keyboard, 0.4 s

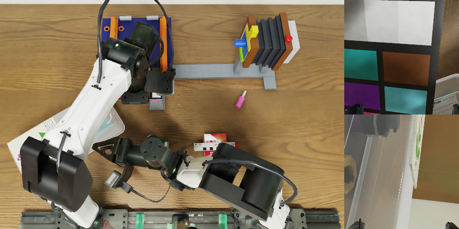R -191 776 168, -97 17 20, -16 -99 2, 46. L -90 724 319, -1 99 17, 2 17 -99, 49. Camera 890, 1 94 33, 100 -1 0

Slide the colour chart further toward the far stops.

L> f11
